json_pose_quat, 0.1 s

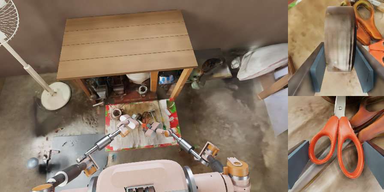R 504 -69 24, 47 48 -74, 72 -70 0, 65. L 570 20 83, 44 -38 -81, -67 -74 -1, 29. Camera 1 -23 1516, 48 -3 -88, -10 -99 -2
{"right": {"position": [0.504, -0.069, 0.024], "rotation": [0.138, -0.859, -0.363, -0.332], "gripper": 0.065}, "left": {"position": [0.570, 0.020, 0.083], "rotation": [0.104, 0.887, -0.346, 0.287], "gripper": 0.029}}

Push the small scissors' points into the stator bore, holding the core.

{"right": {"position": [0.503, -0.069, 0.023], "rotation": [0.134, -0.859, -0.369, -0.328], "gripper": 0.060}, "left": {"gripper": 0.025}}
